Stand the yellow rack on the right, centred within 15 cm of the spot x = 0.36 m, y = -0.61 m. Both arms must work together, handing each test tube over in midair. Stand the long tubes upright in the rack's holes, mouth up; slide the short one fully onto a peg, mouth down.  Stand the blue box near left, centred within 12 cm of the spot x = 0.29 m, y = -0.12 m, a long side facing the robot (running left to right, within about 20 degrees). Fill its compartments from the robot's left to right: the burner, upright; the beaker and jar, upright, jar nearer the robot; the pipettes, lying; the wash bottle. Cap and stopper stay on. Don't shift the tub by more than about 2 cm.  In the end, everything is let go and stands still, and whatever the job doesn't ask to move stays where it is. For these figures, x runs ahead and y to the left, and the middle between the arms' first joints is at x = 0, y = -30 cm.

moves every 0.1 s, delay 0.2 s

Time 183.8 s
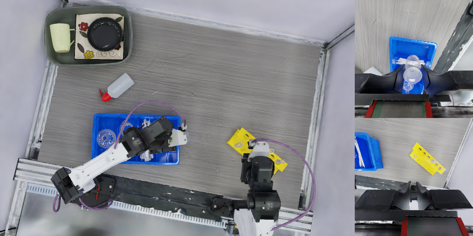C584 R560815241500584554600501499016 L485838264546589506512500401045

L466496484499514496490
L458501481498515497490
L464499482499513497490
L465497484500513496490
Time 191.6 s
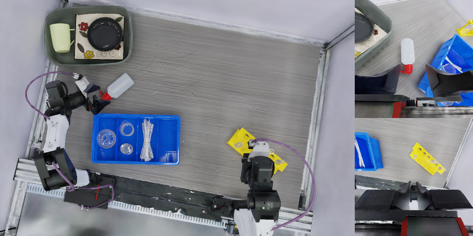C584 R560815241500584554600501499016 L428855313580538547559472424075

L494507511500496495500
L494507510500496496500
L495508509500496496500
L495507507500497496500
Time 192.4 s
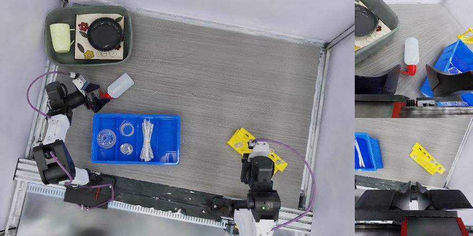C584 R560815241500584554600501499016 L426860315579534552561466429075

L497500504
L497501504
L497501503
L498500502
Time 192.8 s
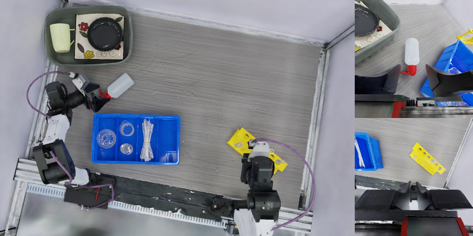C584 R560815241500584554600501499016 L426860316579533552562465429075

L499498502
L500498502
L500498501
L500498502
L500498501
L500498501
L500498501
L500498501
L500498501
L500498501
L500498501
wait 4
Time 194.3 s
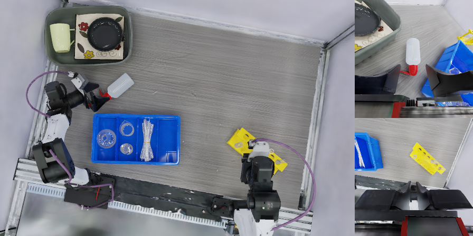C584 R560815241500584554600501499016 L425860317578533553562465430075

hold
L505504508503500501500
L510509516506500501500
L515517515505500501500
L518524509502500501500
L516526503499499501500
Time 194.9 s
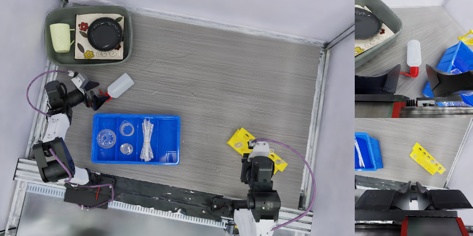C584 R560815241500584554600501499016 L427860319579531553561467428075

L512525499497498501500
L507522498497498501500
L505521497496497501500
L505521496496497502500
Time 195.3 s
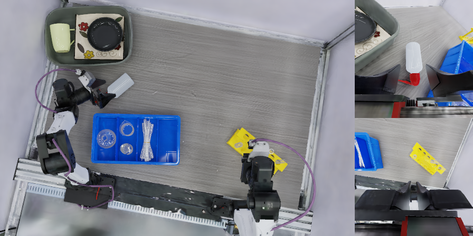C584 R560815241500584554600501499016 L431864321581529551559468426075

L506522495496497502500
L507523494496498502500
L506523495496498502500
L505522495496498502500
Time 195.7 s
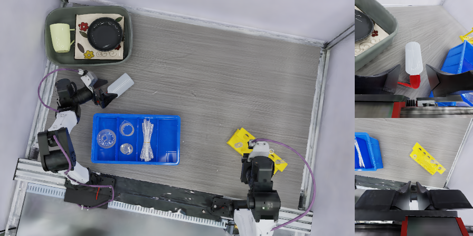C584 R560815241500584554600501499016 L433866321581529551558468426075

L504520495496497502500
L502517495496497502500
L501516495496497502500
L500515495496497502500
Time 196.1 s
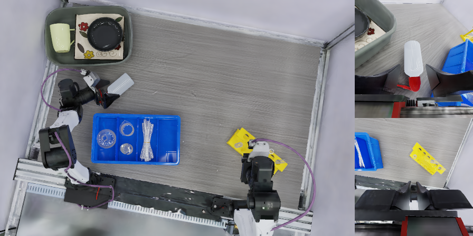C584 R560815241500584554600501499016 L435868321581530550558467425075

L500515495497497501500
L500515495497497501500
L500513495497497501500
L500508497498498501500
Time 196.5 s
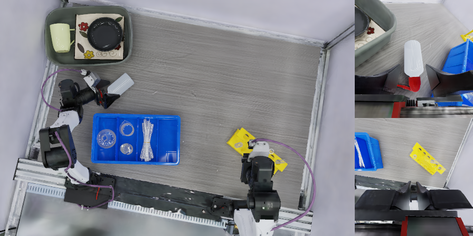C584 R560815241500584554600501499016 L435869321581530551559467426075

hold
hold
hold
hold
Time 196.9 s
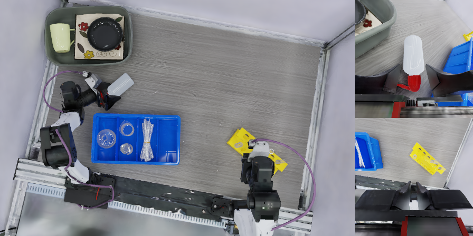C584 R560815241500584554600501499016 L435872320579532552561465428075

hold
L500499499500501500460
L501499500500501500460
L500499500500501500460
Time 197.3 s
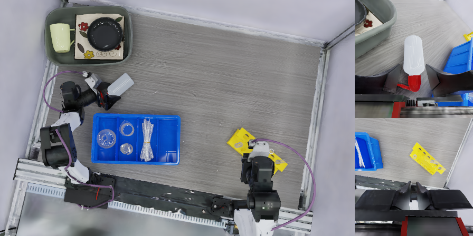C584 R560815241500584554600501499016 L435872320579532552561466428070

L500499500500500500460
L500499500500500500460
L500499500500500500460
L500489498495498500490
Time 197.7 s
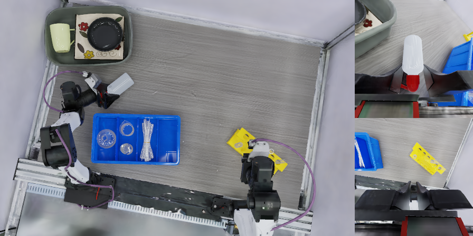C584 R560815241500584554600501499016 L435872320579532552561465428056

L499479495491496500490
L504465490486492501490
L509453490484488502490
L514450489482485502490
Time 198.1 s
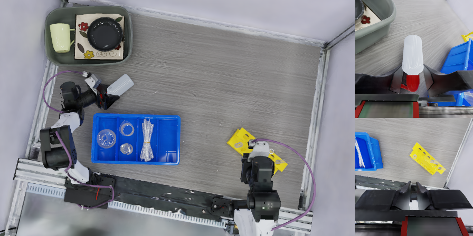C584 R560815241500584554600501499016 L435871318579535551562461431056

L516455487479483502490
L514465485475481502490
L513471483473479503490
L512471483473479503490
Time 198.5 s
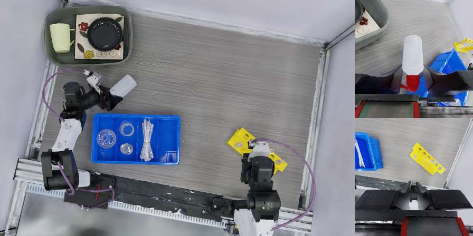C584 R560815241500584554600501499016 L441857313573544552569454444056

L512468483475478503490
L512466483476478503490
L512466483476478504490
L513467482476478504490
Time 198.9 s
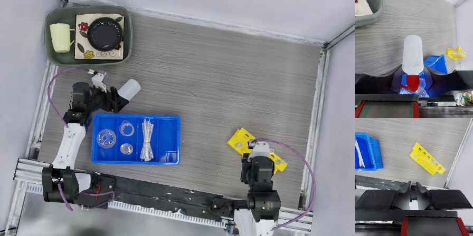C584 R560815241500584554600501499016 L447850307563559550577445467056

L513468481477477504490
L513470479477477504490
L513471478477477503490
L513471479478477503490
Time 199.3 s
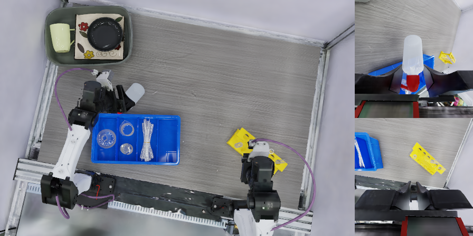C584 R560815241500584554600501499016 L453842301553573543582444492056

L514474480478477503490
L515480479477477504490
L516485479475477504490
L518489480476478504490
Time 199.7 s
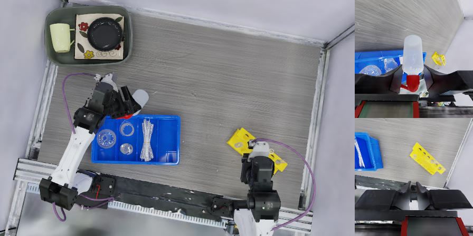C584 R560815241500584554600501499016 L459833294545581536583447517056

L519489481478480504490
L520492479478479504490
L521493478477478504490
L521498476476477504490
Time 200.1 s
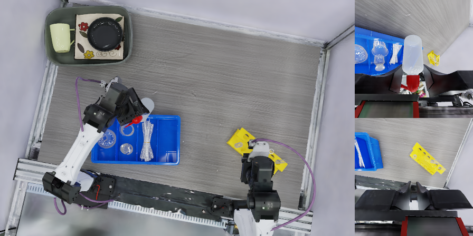C584 R560815241500584554600501499016 L467829288538589523580455540056

L522500475476477504490
L523503474476477504490
L525504473476477504490
L518501482482482502490
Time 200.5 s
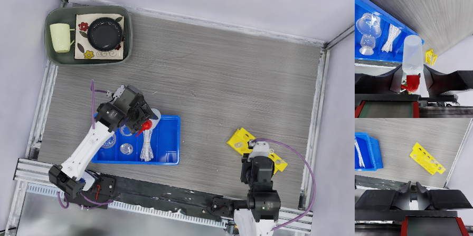C584 R560815241500584554600501499016 L475829280532594509573469561056

L517500484483483502490
L516499486485485501490
L517499486486486501490
L515499488489490501490
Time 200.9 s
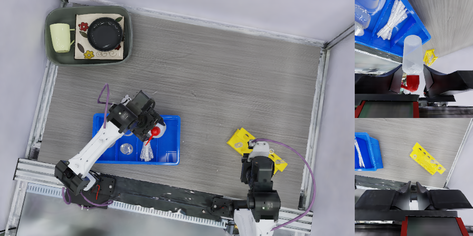C584 R560815241500584554600501499016 L481832273529596497563484576056

L512498489490491501490
L510498492492492501490
L509498492492493500490
L509498492493495501490
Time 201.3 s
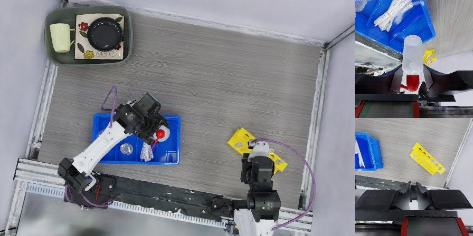C584 R560815241500584554600501499016 L485833269528595490557492582056

L508499492493495501490
L508500492493495501490
L508499492493495501490
L506499494494496501490
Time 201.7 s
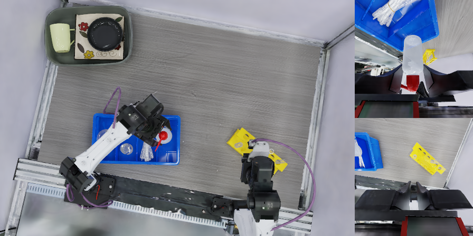C584 R560815241500584554600501499016 L487833267528595486554496584056

L504499496495497501490
L502498498497498501490
L501496498497498500490
L501496499
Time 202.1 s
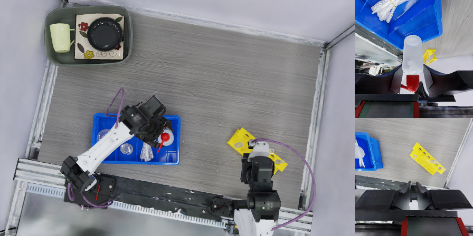C584 R560815241500584554600501499016 L488834266528594483552499585056

L501496499
L501497499
hold
hold
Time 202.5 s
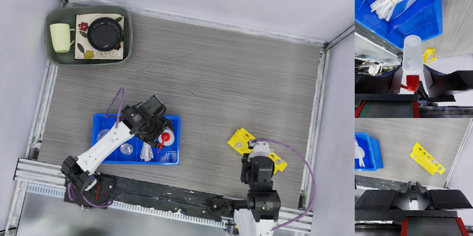C584 R560815241500584554600501499016 L489833266529594483551500586056

hold
hold
hold
hold
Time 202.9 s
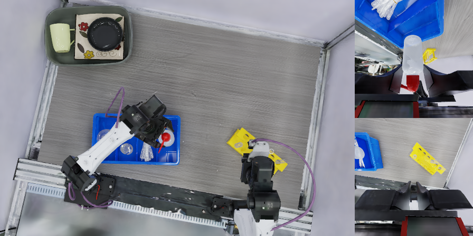C584 R560815241500584554600501499016 L489833265529594482551501586056

L503508503502500499490
L507515504503500497490
L506526503503500498490
L504536501
L503538500
L503536501503500498490
L503525503503500497490
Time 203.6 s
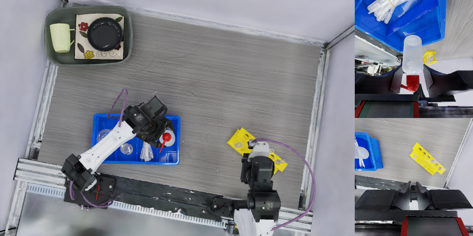C584 R560815241500584554600501499016 L490839266529594482550501586056

L502522502503500498490
L501519500
L498522498501500499490
L497521497
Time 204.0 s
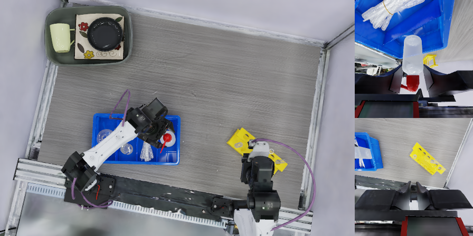C584 R560815241500584554600501499016 L490848266529594482550501587056

L498514498
L499512498501500500490
L498512498
L497514497
